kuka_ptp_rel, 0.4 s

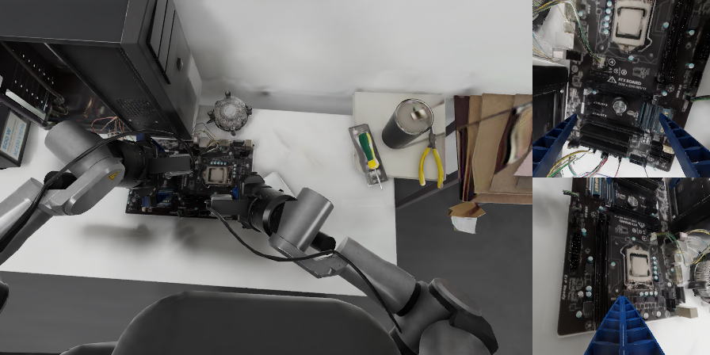R joints -26 -26 51 -101 156 -52 53, 343 52 41, 35 51 -79, 91 2 42, 0. L joints -27 52 -34 -102 -126 -71 -47, 373 232 60, 20 -18 -96, -97 -18 -17, 101. Camera 165 -30 886, 25 2 -97, 6 -100 0

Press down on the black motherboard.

R: PTP_REL {A1 -0.01, A2 -0.07, A3 0.06, A4 0.47, A5 -0.13, A6 0.52, A7 -0.13}
L: PTP_REL {A1 -2.22, A2 -1.02, A3 -1.29, A4 1.99, A5 0.08, A6 -2.16, A7 0.65}
L: GRIP(61.2)
